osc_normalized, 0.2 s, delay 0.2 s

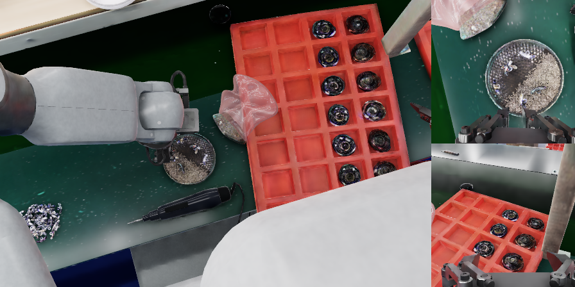R 287 -465 194, 74 28 -61, 35 -94 0, 89. L 354 55 58, 2 -3 -100, -98 22 -2, 20. Camera 104 25 1084, 22 -7 -97, -29 -96 0

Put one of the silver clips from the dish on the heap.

[0.000, 0.000, 0.000, 0.000, 0.000, 0.000, -1.00, 0.001, 0.005, -0.001, 0.000, 0.000, 0.000, 0.58]
